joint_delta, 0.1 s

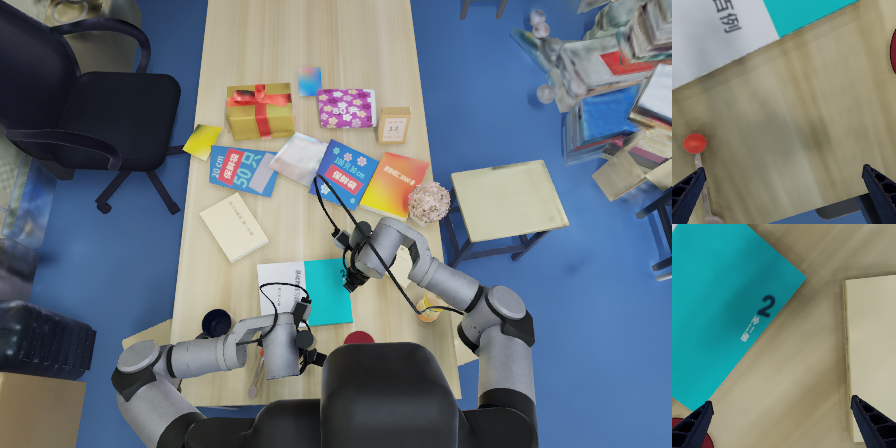R joints -64 -29 49 -85 -55 88 -76, 424 -48 124, 15 15 -98, 70 -71 0, 89. L joints -41 51 -57 -136 47 96 26, 227 131 109, 13 -5 -99, -34 -94 0, 102. Camera 63 29 1275, 40 -1 -92, -4 -100 -1

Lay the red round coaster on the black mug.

R467491479564475501447499 L455436459529489520455501
